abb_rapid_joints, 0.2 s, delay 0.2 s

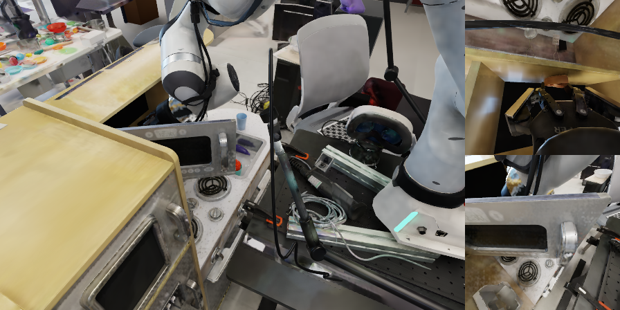R joints 21 39 -12 -106 151 158 -153, 720 117 264, 76 27 -59, -33 94 0, 54. Camera 186 539 769, 34 -64 -69, -88 -47 0
MoveAbsJ [20.9,38.5,-12.4,-106.5,151.5,157.7,-152.5], vmax, fine, tool0;
g_MoveTo 54.1;

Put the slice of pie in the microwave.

MoveAbsJ [21.0,39.4,-12.5,-105.6,151.1,157.4,-152.1], vmax, fine, tool0;
g_MoveTo 14.1;
